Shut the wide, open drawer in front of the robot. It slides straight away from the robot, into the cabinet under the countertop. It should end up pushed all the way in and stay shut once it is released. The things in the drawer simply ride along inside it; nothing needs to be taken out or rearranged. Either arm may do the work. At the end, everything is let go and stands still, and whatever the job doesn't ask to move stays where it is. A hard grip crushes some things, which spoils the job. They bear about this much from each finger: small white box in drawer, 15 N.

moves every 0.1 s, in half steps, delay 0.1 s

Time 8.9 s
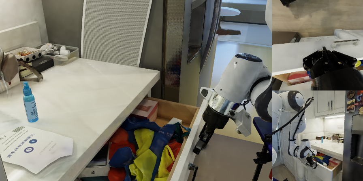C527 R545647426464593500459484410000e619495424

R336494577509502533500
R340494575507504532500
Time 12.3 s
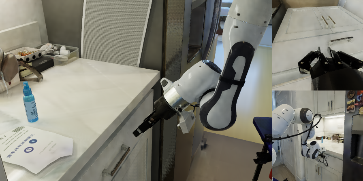C527 R504639443435575509462478410045e605511429

R581442480502502494540
R560460490502502494533
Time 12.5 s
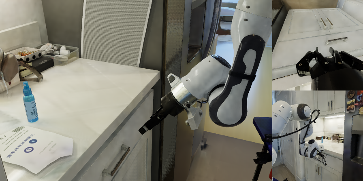C527 R509635441435576509462478410062e608506427

R542474495502502497525
R532484500502502497517
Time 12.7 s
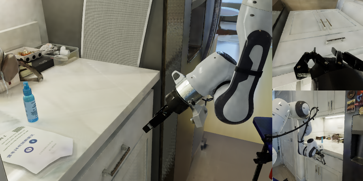C527 R511633440435576509461478410078e610504427

R527490504502502497508
R522490503
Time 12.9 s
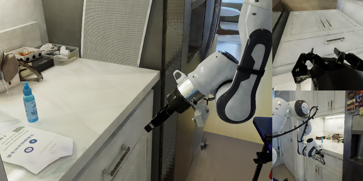C527 R511633440436576509461478411087e611503426

R519488503
R518486502
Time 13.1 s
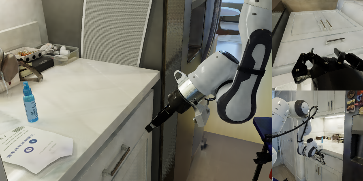C527 R512633440436576510460478411087e611503426

R512488501
R507492500
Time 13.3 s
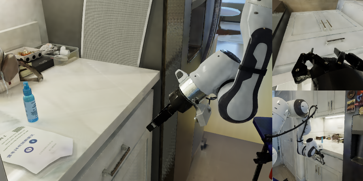C527 R513632440436576510460479411087e612502426

R504498501
hold
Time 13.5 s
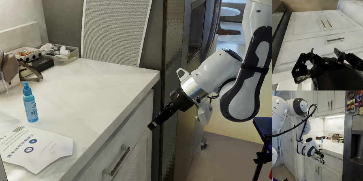C527 R514631440436576511460479411087e613501425

R499506502
R497506501
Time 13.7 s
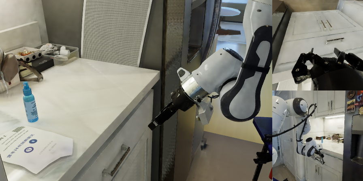C527 R514631440436576511460479411087e613501425

R497504501
R496504499
R496504499
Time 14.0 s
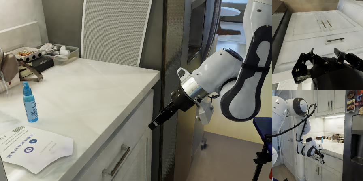C527 R515631440436576511460480411087e613501425

R496502499
R494502501
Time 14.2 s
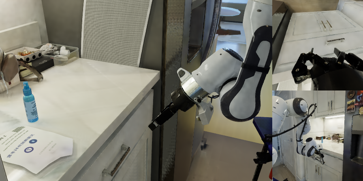C527 R514632440437577511460480411087e613501425

R494502501
R494502501
R494502501
R494502501
R496502499
hold
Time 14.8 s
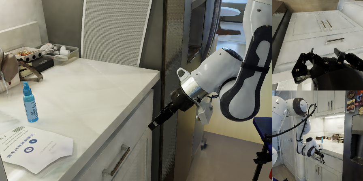C527 R514631440437577511460480411087e613501425

hold
R500504500
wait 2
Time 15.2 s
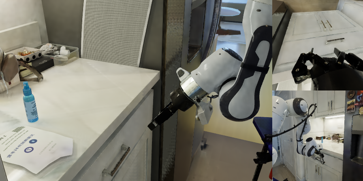C527 R514632440437577511460480411087e613501425

hold
hold
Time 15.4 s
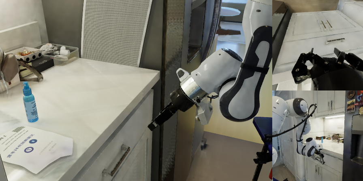C527 R514632440437577511460480411087e613501425

hold
hold
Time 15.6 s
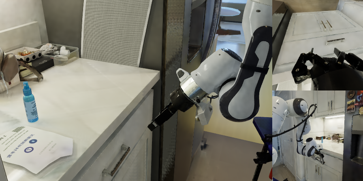C527 R514632440437577511460480411087e613501425

hold
hold
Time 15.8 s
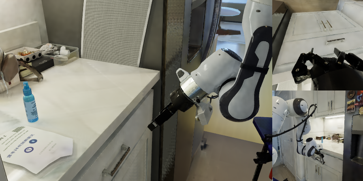C527 R514632440437577511460480411087e613501425

hold
hold
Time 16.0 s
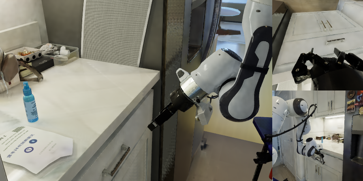C527 R514632440437577511460480411087e613501425

hold
hold
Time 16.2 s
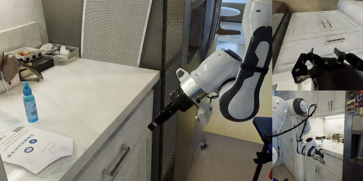C527 R514632440437577511460480411087e613501425

hold
hold
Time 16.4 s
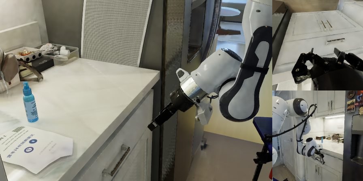C527 R514632440437577511460480411087e613501425

hold
hold
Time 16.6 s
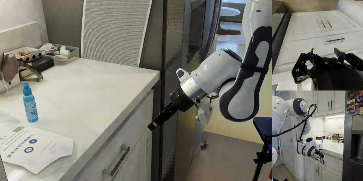C527 R514632440437577511460480411087e613501425

done
